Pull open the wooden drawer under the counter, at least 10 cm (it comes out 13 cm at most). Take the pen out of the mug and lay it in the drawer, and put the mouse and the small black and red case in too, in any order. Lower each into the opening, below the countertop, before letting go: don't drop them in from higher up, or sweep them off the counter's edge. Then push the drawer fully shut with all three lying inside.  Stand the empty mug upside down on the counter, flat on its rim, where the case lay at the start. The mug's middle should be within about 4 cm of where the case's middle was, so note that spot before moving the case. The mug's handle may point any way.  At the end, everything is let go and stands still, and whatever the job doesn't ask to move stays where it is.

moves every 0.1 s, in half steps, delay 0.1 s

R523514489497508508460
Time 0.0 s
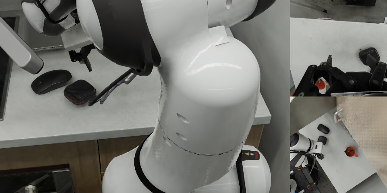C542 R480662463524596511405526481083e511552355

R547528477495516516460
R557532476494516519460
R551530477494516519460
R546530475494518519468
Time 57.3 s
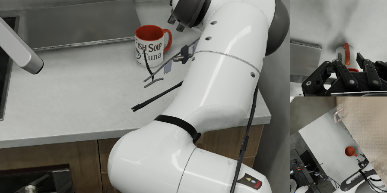C542 R523675526454585474550500414040e541603427

R502496499
hold
hold
hold
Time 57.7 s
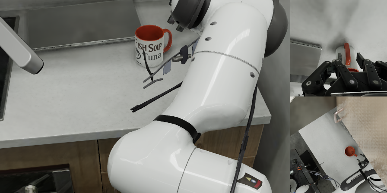C542 R523675526454585473551500414040e540605428

hold
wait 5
R492520493500500500494
R486534489500498500494
R483540488500498500495
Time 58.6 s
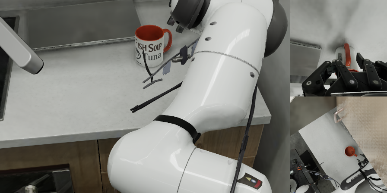C542 R523676526454585473551500414039e540605428

R493518495
R497512495
R496514493
R492520493500498500500
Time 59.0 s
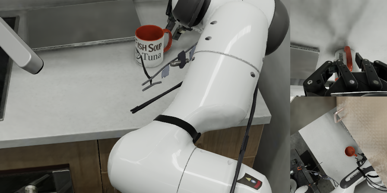C542 R521682524455585472552500415034e540603427

R493516495
R496510495
R496512495
R497514495503498501500
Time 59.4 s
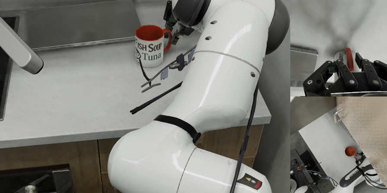C542 R519686523455585471553499415034e540602427

R498510496
R498504496
hold
hold
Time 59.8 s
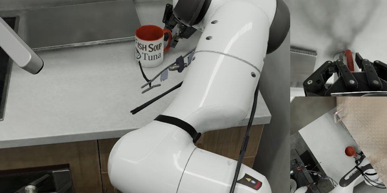C542 R519687523455585472554500416034e541602427

hold
hold
hold
R500500500500500500466
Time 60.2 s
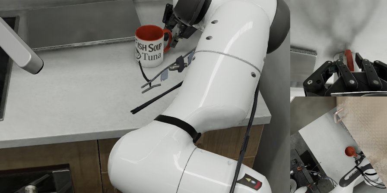C542 R519687523455585472553500416034e541601426

R500500500500500500466
R500500500500500500469
R500500500500500500478
R500500500500500500485
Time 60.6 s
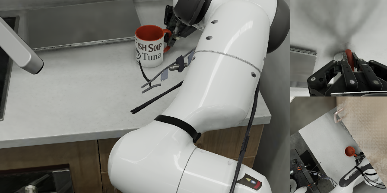C542 R519687523455585472554500416016e541601426

R500500500500500500485
R482466486488504508485
R464432473477508516490
R452428466474508520490
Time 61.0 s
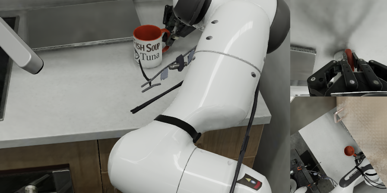C542 R516684520452582468552497415016e541601426

R452452466479506517490
R447474461480506514490
R445478460480506514490
R444476458480506514490
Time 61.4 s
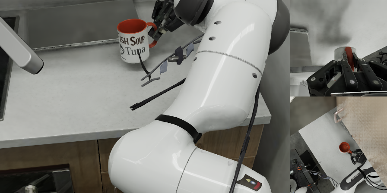C542 R506675513441570459549490413016e541602426

R442484455480506514490
R463492469488504508490
R462486472489506510490
R452480466484508512490
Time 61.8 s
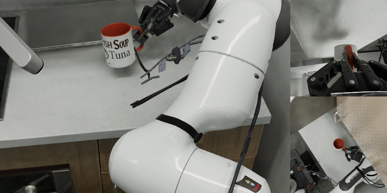C542 R496673506435560454547483413016e542598425

R439484452478506515490
R461492470488504508490
R463486474489504510490
R455480467484506512490
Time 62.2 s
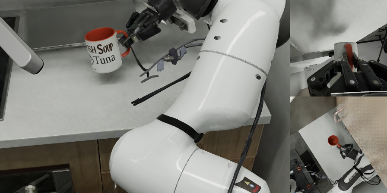C542 R486671498429549450545477414016e543595423

R441482453478506515490
R459492471487506509490
R462486472489506510490
R456480466484506512490
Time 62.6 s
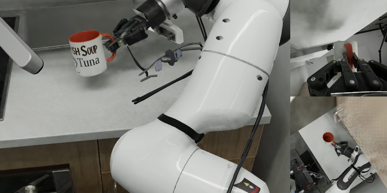C542 R477669491423537448544471415016e543593421

R439482454480506514490
R458492474488504508490
R463486474489506510490
R457480468484506512490
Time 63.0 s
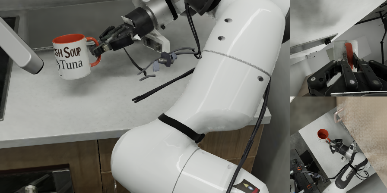C542 R468668485419527447543466417016e543591420

R441482453478508515490
R459490471487504509490
R463484474489504510490
R458480469486506512490
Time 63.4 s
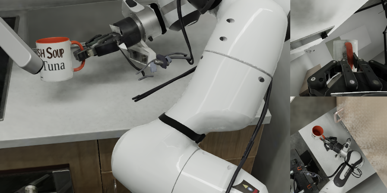C542 R458665477415513448543460419016e544589418

R440482456478508515490
R459490471487506511490
R488490493459504485490
R505490506426502458490
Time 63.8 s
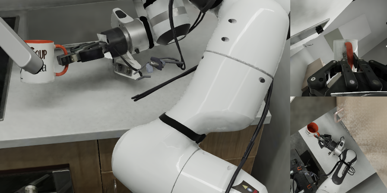C542 R449664470413502451543455422016e544588418

R502490504414500451490
R494492501414500453490
R497492504414500453490
R504492503414502453490
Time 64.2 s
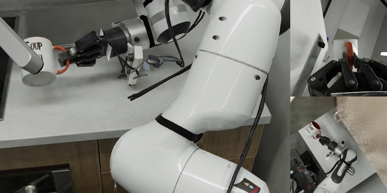C542 R449663471413502451517408465016e540586418

R502492504414502453490
R498492501414502453490
R498494501413500454490
R499492503414500453490
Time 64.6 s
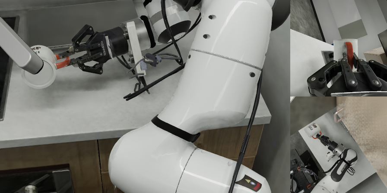C542 R449663471413502451477410537016e536584418

R500490504414502453490
R499490503414502453490
R500490500414502453490
R500494500414500453490
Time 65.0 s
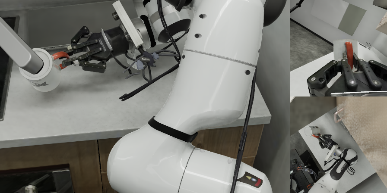C542 R449663471413502451454464581016e533584418

R487508486439498485490
R472522471467500519490
R499534489483502520490
R533526517495500504490
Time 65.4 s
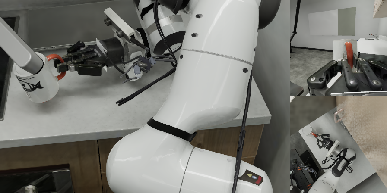C542 R446667467413489451451500587016e532587421

R554500538507498492490
R500500500500500500490
R500500500500500500490
R479512479
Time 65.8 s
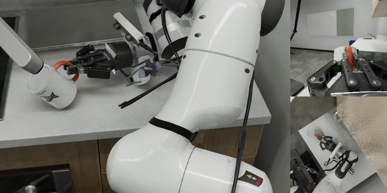C542 R450670469413488453452501588016e534591423

R502508504505498496490
R508500507
hold
hold
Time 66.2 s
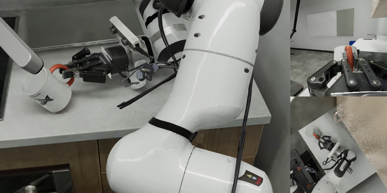C542 R449671468413489453452500588016e534591423

hold
hold
hold
hold
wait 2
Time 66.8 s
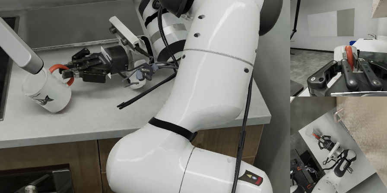C542 R449671468413489452452500588016e534591423

R502492499503500496490
R503484501505500493490
R512480505506500490490
R520482508505500491490
R530496512504502494490
R534500515502502495490
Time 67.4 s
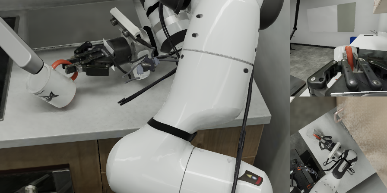C542 R452668470413497452452500588016e533587420

R528502511
R517504507
R510510506502500499490
R513514509503500496490
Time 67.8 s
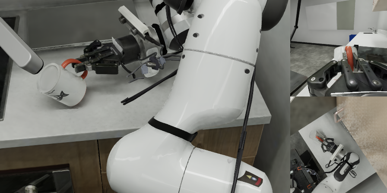C542 R457669472412499452452500588016e535587420

R521520512505500493490
R525524514506500490490
R528530515505500488490
R528534515505500488490
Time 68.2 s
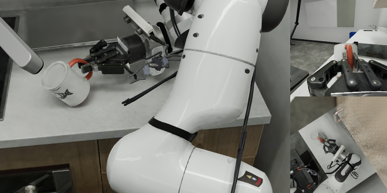C542 R461672474412504452452500588016e535588421

R525538514507500488490
R522540514509500487490
R512526507506500490490
R509522505505500491490
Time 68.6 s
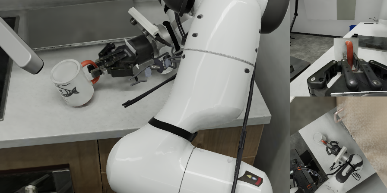C542 R466678477413513452452500588016e536589421

R509526505505500491490
R512528505505500488490
R505516502504500494490
R504514503504500494490
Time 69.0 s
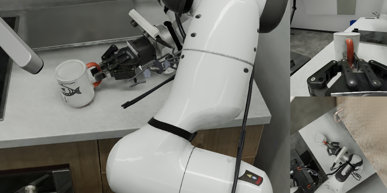C542 R468682478414519453452500588016e535589421

R505516502504500494490
R506518504505500493490
R505516502505500496490
R505514502
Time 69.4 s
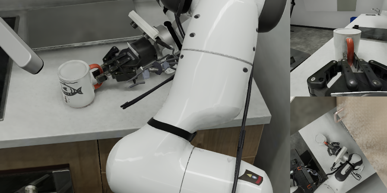C542 R469684479415523453452500588016e535589422

R505516502503500496490
R504512503
R501508502
hold
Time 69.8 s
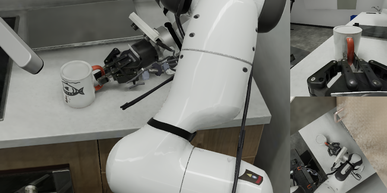C542 R470686479415525453452500587016e534589422

hold
hold
R500502500501502497530
R500502500501502497530
R500502500500502500530
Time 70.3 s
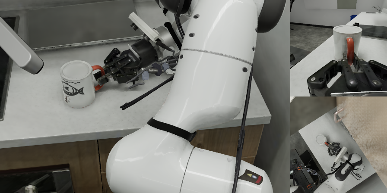C542 R470687479415526454452500588020e534589422

R499496498499500503521
R521486512500500500513
R540474523
R545448523
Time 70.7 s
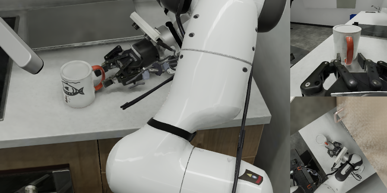C542 R472686481415526454452500588045e535589421

R537432517
R521416510
R514406506
R505444502
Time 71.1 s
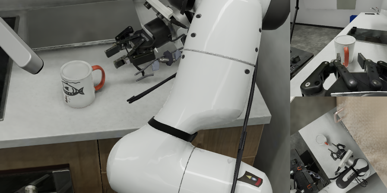C542 R479671484415526454452500588045e536586419

R502484499
R496512497
R497506499
R498496501
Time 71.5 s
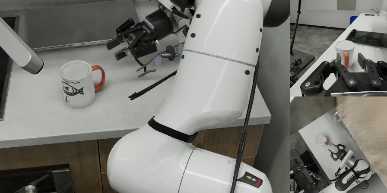C542 R479667484415526453452500588045e536583417

R498494501
hold
hold
hold
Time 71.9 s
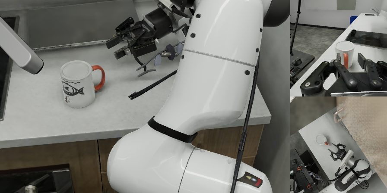C542 R479666484415526453452500588045e536583417

hold
hold
hold
hold
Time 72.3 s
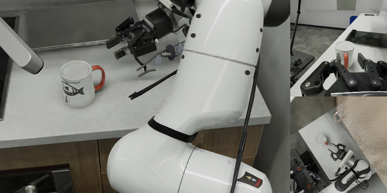C542 R479666484415526454452500588045e536583417

hold
hold
hold
hold
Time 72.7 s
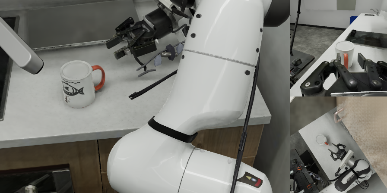C542 R479666484415526454452500588045e536583417

hold
hold
hold
hold
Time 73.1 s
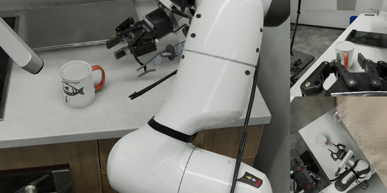C542 R479666484415526454452500588045e536583417

done
